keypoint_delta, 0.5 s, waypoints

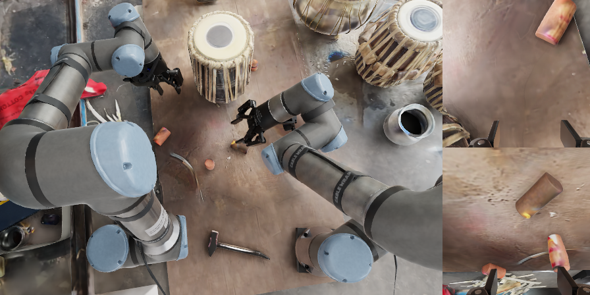R 38 872 284, -65 75 -14, 20 -1 -98, 64. L -191 910 447, 24 94 -25, -96 27 8, 65. Camera 989, -1 97 26, 100 1 0

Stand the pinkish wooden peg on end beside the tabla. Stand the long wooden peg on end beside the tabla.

R442506432495498477511499490 L515496365460493619443538529
